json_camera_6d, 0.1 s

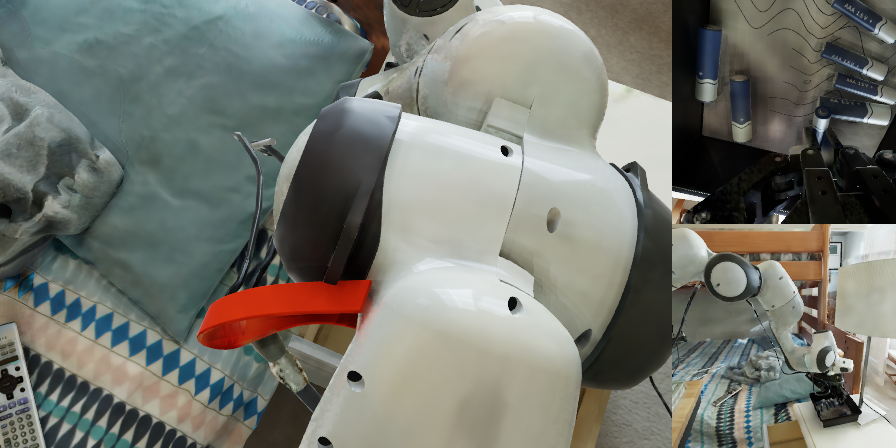R 130 -157 1093, 15 17 97, -96 -21 18, 10. Camera 1123, 0 -41 -91
{"arm": {"position": [0.130, -0.157, 1.093], "rotation": [-0.233, 0.963, -0.134, -0.961, -0.206, 0.185], "gripper": 0.010}}

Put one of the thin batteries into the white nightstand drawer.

{"arm": {"position": [0.125, -0.159, 1.058], "rotation": [-0.238, 0.962, -0.137, -0.960, -0.211, 0.186], "gripper": 0.000}}
